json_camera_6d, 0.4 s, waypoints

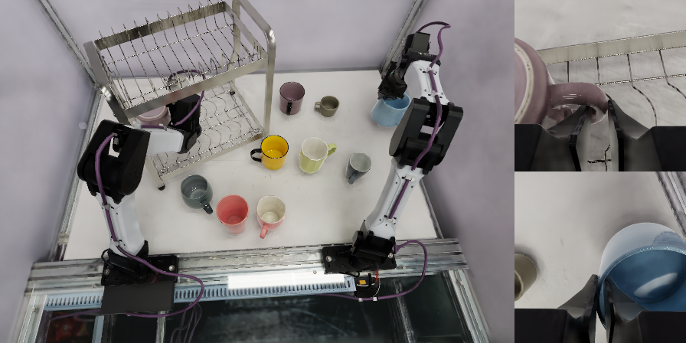R 421 -256 971, 13 -8 99, 88 46 -8, 7. L -265 -206 973, -42 -62 67, 91 -29 30, 15. Camera 857, 0 -47 -88
{"right": {"position": [0.421, -0.256, 0.971], "rotation": [0.450, -0.884, -0.130, 0.884, 0.461, -0.077], "gripper": 0.007}, "left": {"position": [-0.265, -0.206, 0.973], "rotation": [-0.014, -0.731, -0.682, 0.909, -0.294, 0.296], "gripper": 0.015}}

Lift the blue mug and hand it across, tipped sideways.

{"right": {"position": [0.422, -0.255, 0.973], "rotation": [0.449, -0.884, -0.130, 0.884, 0.461, -0.078], "gripper": 0.000}, "left": {"position": [-0.258, -0.219, 0.966], "rotation": [-0.033, -0.691, -0.722, 0.919, -0.304, 0.249], "gripper": 0.000}}
